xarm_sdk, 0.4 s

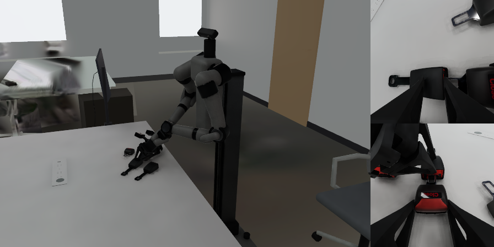R 361 -93 21, 67 62 -41, 68 -74 0, 50. L 424 -34 37, 63 -26 -73, -68 -63 -37, 31. Base. Camera 727 1554 821, -32 -88 -34, -94 34 0
right.set_servo_cartesian([361.2, -93.2, 20.9, 179.6, -66.0, 43.0])
right.set_gripper_position(473)
left.set_servo_cartesian([423.7, -33.8, 37.4, -153.4, -35.1, -63.0])
left.set_gripper_position(289)
base.move(0.0, 0.0, 0.0)

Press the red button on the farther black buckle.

right.set_servo_cartesian([334.4, -114.1, 19.4, 182.2, -65.7, 40.8])
right.set_gripper_position(323)
left.set_servo_cartesian([422.6, -32.2, 37.3, -153.6, -34.5, -62.8])
left.set_gripper_position(344)
